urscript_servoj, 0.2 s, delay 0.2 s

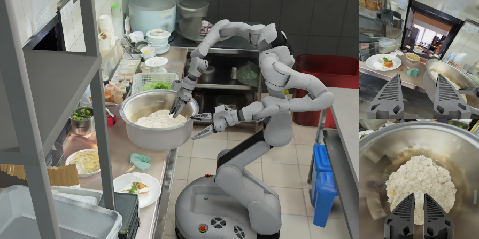R joints 9 -58 -98 -124 115 -37 -45, 361 -60 107, 41 27 -87, 54 -84 -1, 32. L joints 142 -18 -10 -168 -18 31 -11, 218 261 239, 93 0 -36, 13 -94 33, 119. Base. Camera 66 2137 1491, 10 -84 -54, -99 -12 0
servoj([0.1513, -1.0061, -1.7116, -2.1614, 2.0014, -0.6418, -0.7928]) # right
rq_move(188) # right
servoj([2.4711, -0.3214, -0.1684, -2.9359, -0.3155, 0.5461, -0.1976]) # left
rq_move(2) # left
set_base([0.000, 0.000, 0.0000])

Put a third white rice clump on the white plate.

servoj([0.2642, -1.0327, -1.6628, -2.2048, 2.1640, -0.7086, -0.8565]) # right
rq_move(190) # right
set_base([0.000, 0.000, -0.0001])
